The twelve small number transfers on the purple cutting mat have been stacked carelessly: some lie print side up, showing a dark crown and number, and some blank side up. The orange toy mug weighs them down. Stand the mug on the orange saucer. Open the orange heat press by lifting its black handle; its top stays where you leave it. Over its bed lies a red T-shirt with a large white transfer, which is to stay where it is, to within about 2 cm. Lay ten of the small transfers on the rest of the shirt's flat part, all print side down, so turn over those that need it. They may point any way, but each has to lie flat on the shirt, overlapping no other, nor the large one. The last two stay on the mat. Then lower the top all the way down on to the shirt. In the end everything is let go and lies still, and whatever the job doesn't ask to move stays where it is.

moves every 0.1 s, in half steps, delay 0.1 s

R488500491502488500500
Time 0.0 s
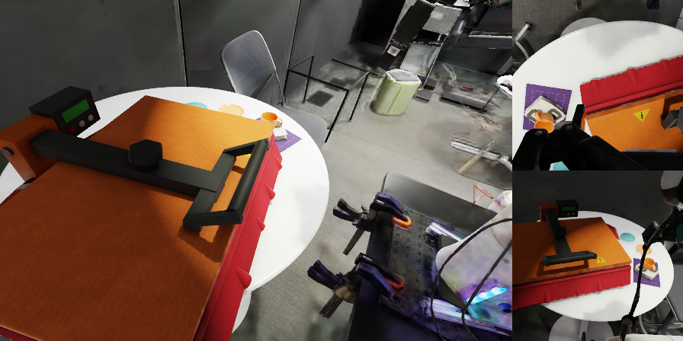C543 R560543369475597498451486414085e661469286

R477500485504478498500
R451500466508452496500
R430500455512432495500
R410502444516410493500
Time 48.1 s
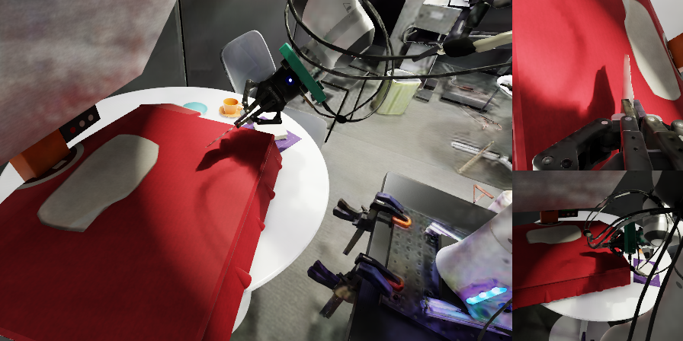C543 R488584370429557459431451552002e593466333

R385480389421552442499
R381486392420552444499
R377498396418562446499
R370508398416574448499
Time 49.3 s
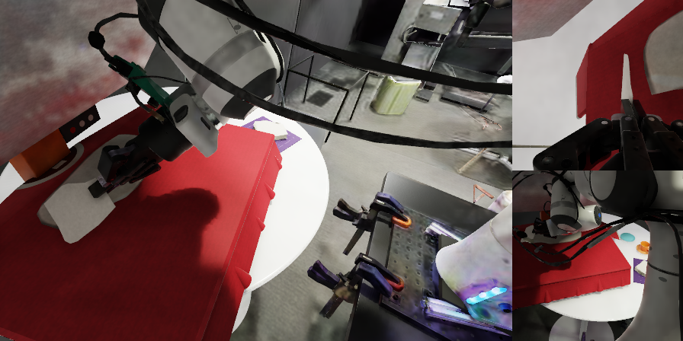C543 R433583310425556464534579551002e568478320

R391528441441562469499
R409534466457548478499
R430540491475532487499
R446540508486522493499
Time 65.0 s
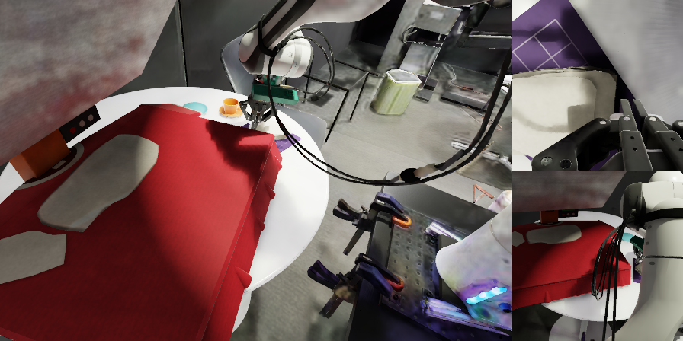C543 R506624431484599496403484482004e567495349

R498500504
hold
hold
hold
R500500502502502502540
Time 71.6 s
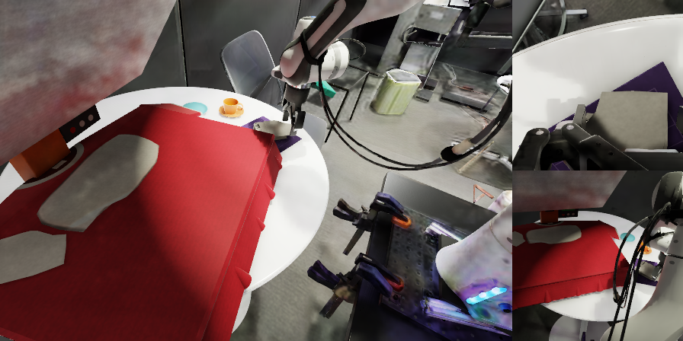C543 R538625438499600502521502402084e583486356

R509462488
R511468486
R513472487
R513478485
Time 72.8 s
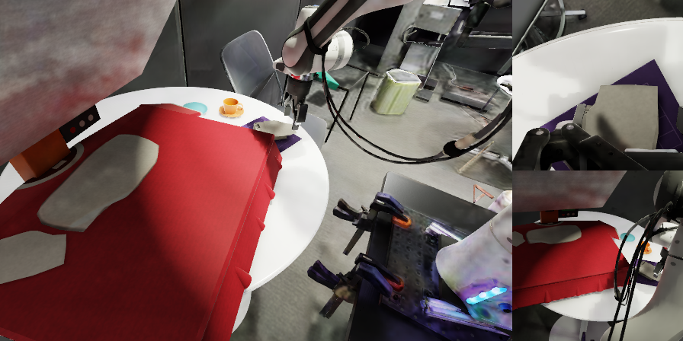C543 R539620437500600500521500402084e585484354

R500502496
hold
R496502502
R496502504
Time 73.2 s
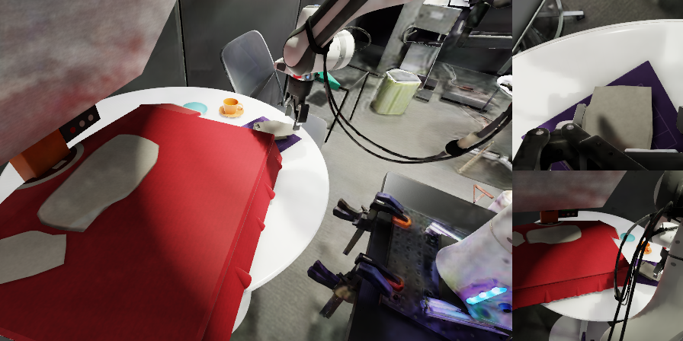C543 R539620436500600500521500402084e585483354

R498502504
R498502504
R500502504
R498502504
R498502504
R498502504
R514510511500502500500
R531520517500504500500
R531534517
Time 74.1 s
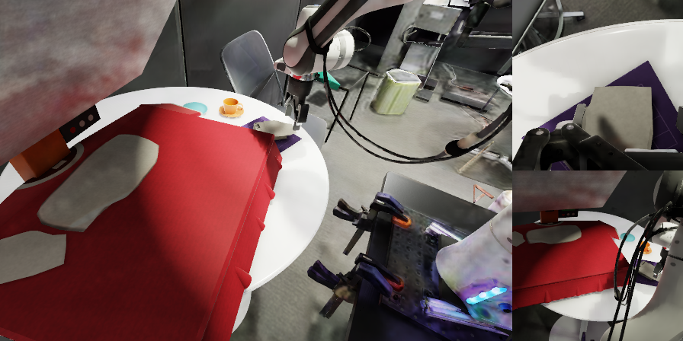C543 R540620436501600500520500402084e585483354

R525546515
R512546511
R502542506
R496530506
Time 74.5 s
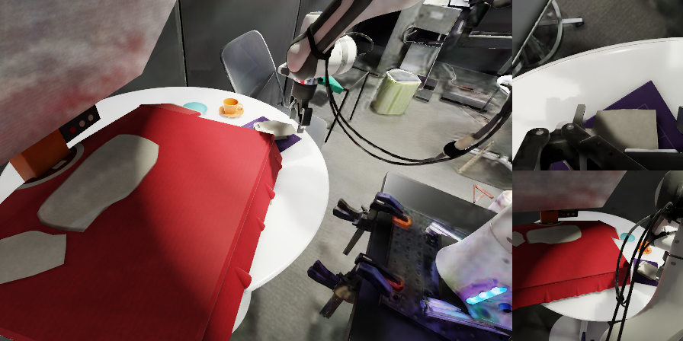C543 R544626437502600500518499402084e584485356

R494518506
R492512508
R492508508
R492508508
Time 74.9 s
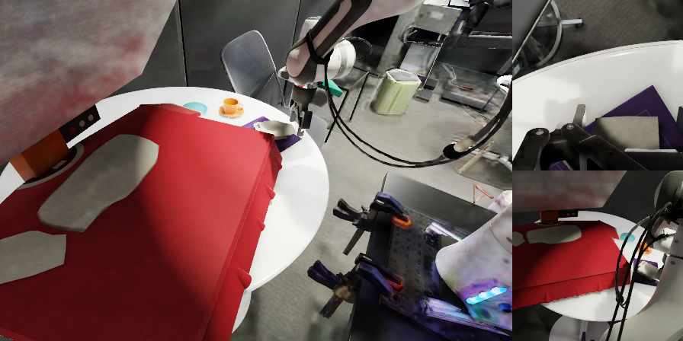C543 R544627437502600500518500402084e584486357

R492508508
R492508506
R494508506
R496506504
R498504504
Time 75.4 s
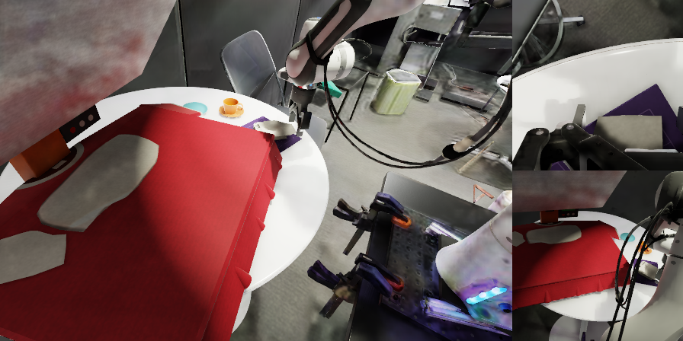C543 R544627438501600500519500402084e584486357

hold
hold
hold
hold
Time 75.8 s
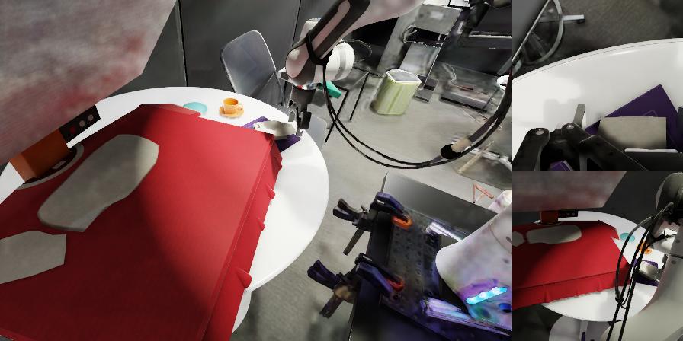C543 R544628438500600500519500402084e584487358

hold
hold
R500498498500502500470
R500498498500502500470
R500498498500500500472
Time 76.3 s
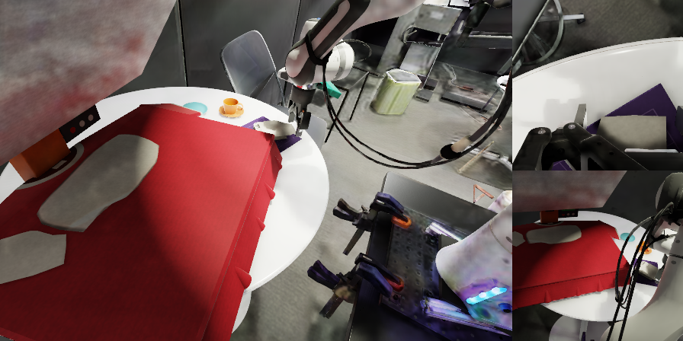C543 R543628438500600500519500402068e584487358

R500498498500500500482
R500498498500500500491
R500498498500500500491
R500496498500500500491
R500492498
R500484498
R500476498
R500458498
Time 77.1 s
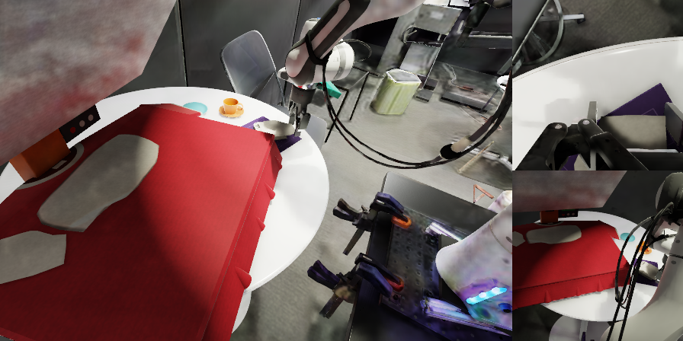C543 R543627439500600500519500402063e585486357

R502440496
R504402492
R509368488
R511354480
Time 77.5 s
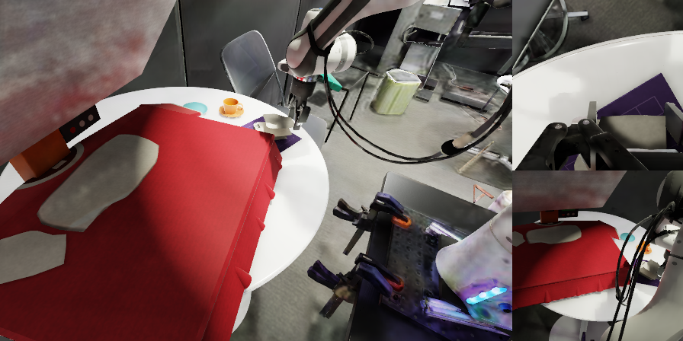C543 R541618440498600501519501402063e587482354

R511352470
R499390436498498494490
R488428403498498492490
R472468361498496492490
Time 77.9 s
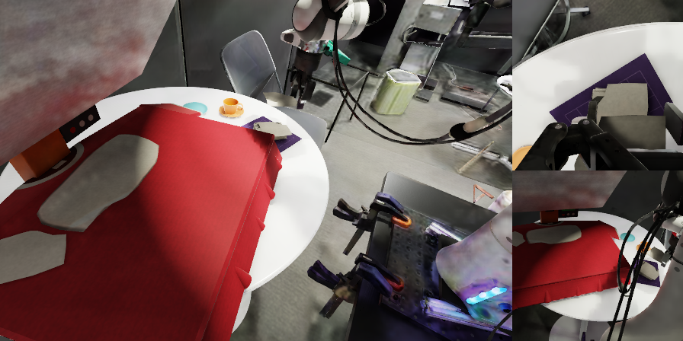C543 R539599437497600501521501402063e591474346

R462488332498496492490
R454496318500494494490
R452494318502494496490
R454492322504494496490
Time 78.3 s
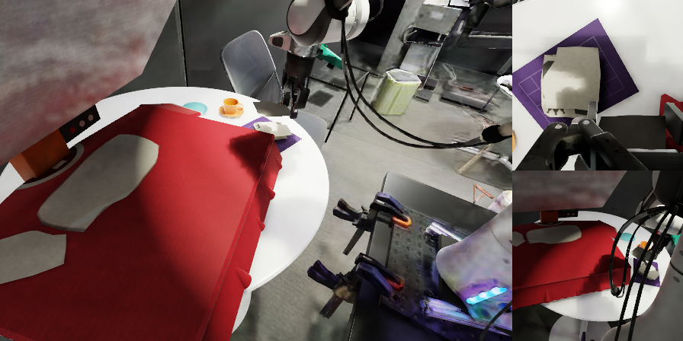C543 R528599412499600498526498403063e592468336

R456490326504494496490
R456488330506494498490
R453488334506494498490
R453490336506496498490
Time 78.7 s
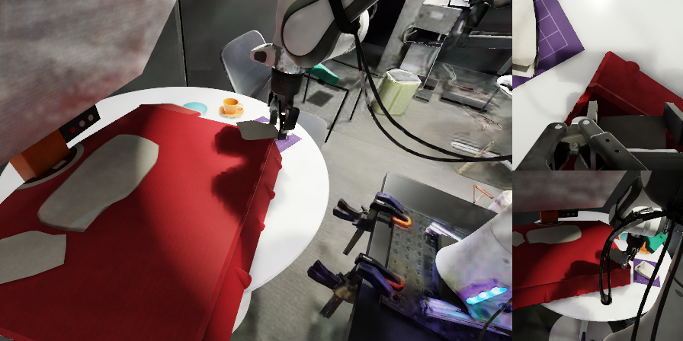C543 R518599385500600498531498405063e593464327

R453490338506496498490
R451492340506496500490
R449492342506494500490
R449494344506494500490
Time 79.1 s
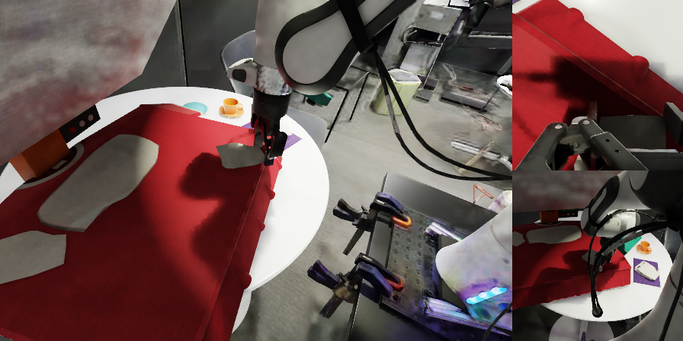C543 R506599355500600498535498407063e593462319

R447494345506494500490
R445494347506494500490
R443494347506496500490
R437496349504496500490
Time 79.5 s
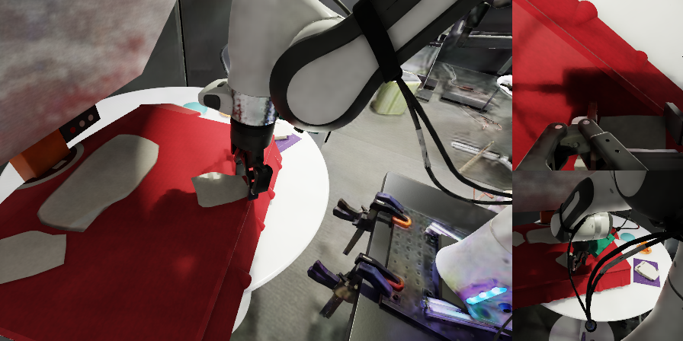C543 R498598329500600498540499408063e591462314

R431498351504496500490
R428502359504496498490
R430506365504496496490
R443522397504498494490
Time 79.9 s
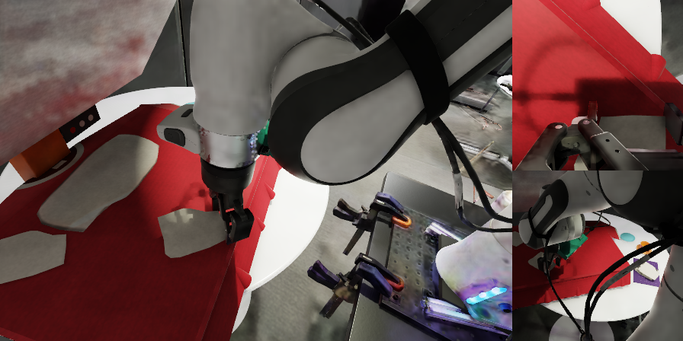C543 R489597308498600498544500410063e587464310

R455534426504498494490
R471544467504500494490
R482548491504502494490
R488540505504504496490
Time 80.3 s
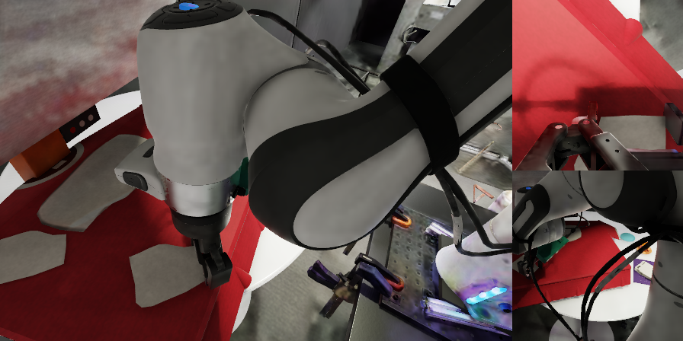C543 R485602297500600498546498411063e581467309

R490532510504504498490
R490522510504504500490
R490516510506504500490
R490510510506504500490
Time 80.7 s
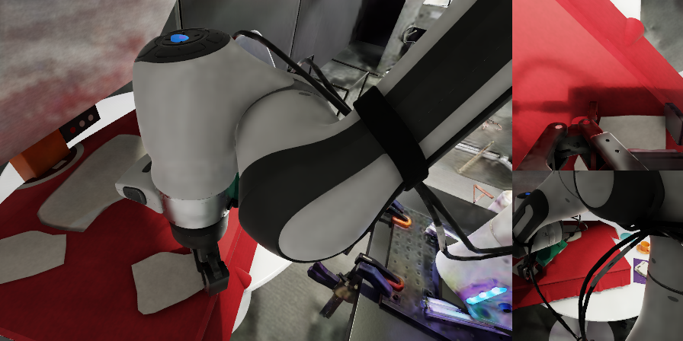C543 R485605297501600498546498411063e578469309

R490506510506504500490
R490504510
R492504510
R492506510
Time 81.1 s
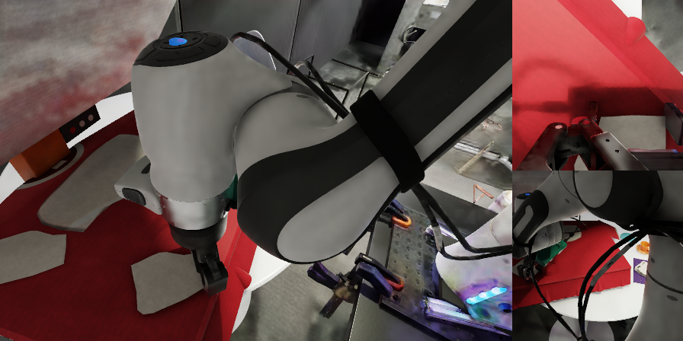C543 R484605297500600499545499411063e578469309

R494506506
R496504502
hold
hold
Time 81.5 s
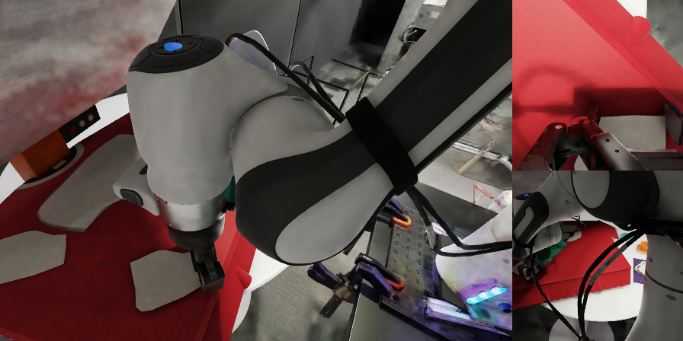C543 R483606298500600500544500410063e577470309

hold
hold
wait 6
R502498500500500500516
R502498500500500500516
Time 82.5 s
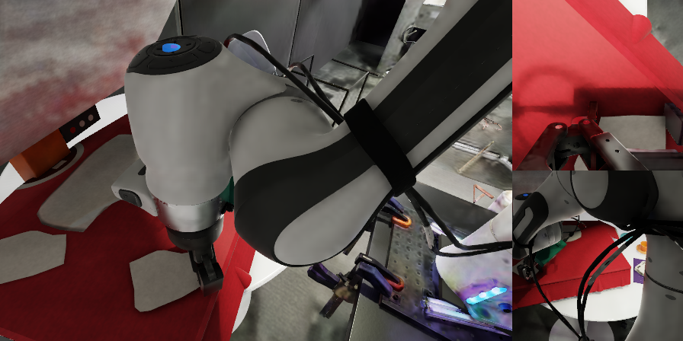C543 R483606298500600500544500410067e577470309

R502496500500500500516
R502494500500500500508
R506474504
R510456506
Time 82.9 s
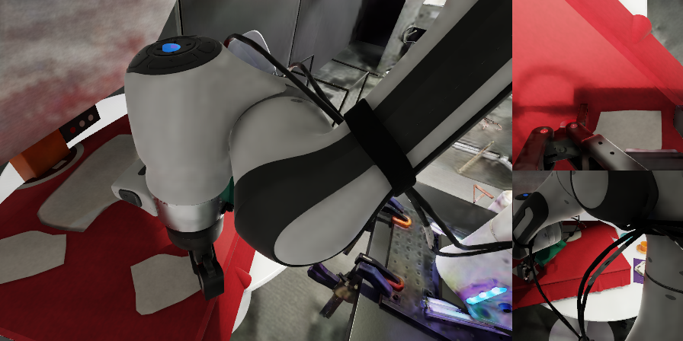C543 R483606298500600500544500410079e577469309

R517444533498510500500
R524440555496520500500
R533456604494538502489
R544474638492552502489
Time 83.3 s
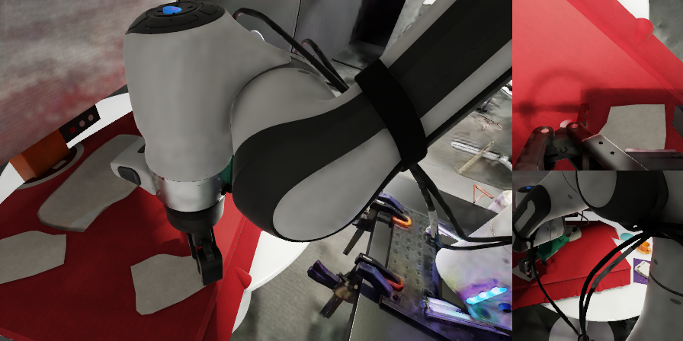C543 R483599305499600500537500407077e581467310

R553490665492564502483
R552498673490570504492
R548500670490572506485
R542500668490572508493
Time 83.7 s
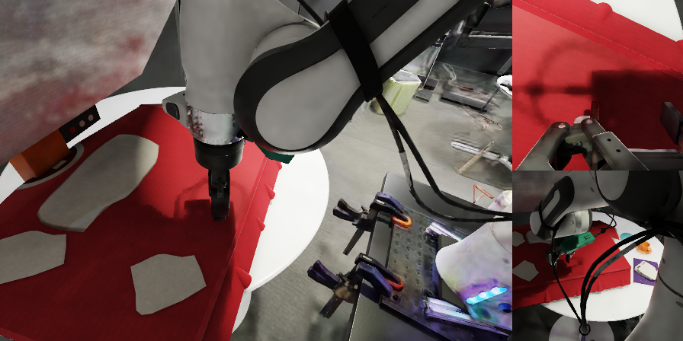C543 R490598332499600497504497400059e586465315

R539498664492572508486
R537498664492572508493
R533500664492574508486
R526502667492574508492
